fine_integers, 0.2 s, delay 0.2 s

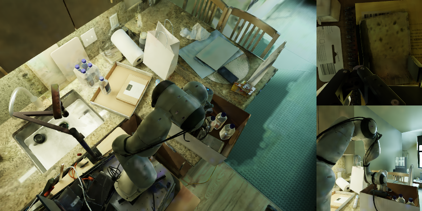R 449 -35 202, -27 -2 -96, -11 99 1, 62. Camera -88 -205 1489, 35 30 -89, 66 -75 1
44920,-3451,20193,1563,-28602,131,6196

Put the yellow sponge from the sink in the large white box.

45717,-3207,19805,1561,-28814,211,7814
